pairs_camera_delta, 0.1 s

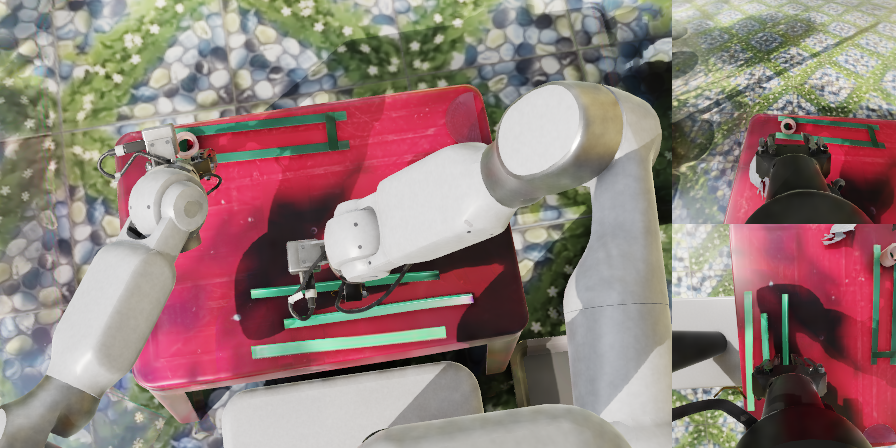R 16 92 1352, -5 25 97, -12 -96 24, 26. L -240 -107 1371, -10 -29 95, 98 -21 3, 60. Camera 1357, 0 -23 -97

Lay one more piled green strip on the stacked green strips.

R: position x=-1 y=+1 z=+3 rotation rx=+0.0 ry=+0.0 rz=-0.1 grip=+1 | L: position x=-7 y=-8 z=+3 rotation rx=-0.8 ry=-1.0 rz=-0.2
